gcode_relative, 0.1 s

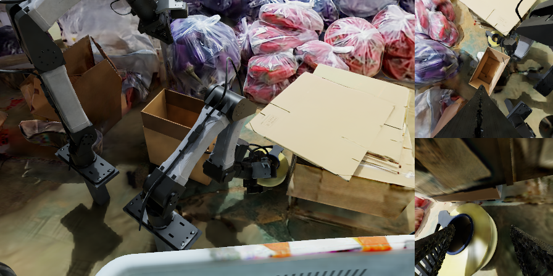R 408 -264 65, 70 -52 -49, -71 -53 -46, 94. L 303 61 510, 37 -28 -88, -77 -63 -12, 0. Camera -252 -512 929, 55 44 -71, 62 -79 0

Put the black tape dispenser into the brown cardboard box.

T1 G91 G1 X-0.2 Y-0.1 Z-0.8 A-0.1 B0.1 C0.1 S94.0
T2 G91 G1 X0.0 Y0.0 Z0.0 A0.0 B0.0 C0.0 S0.1
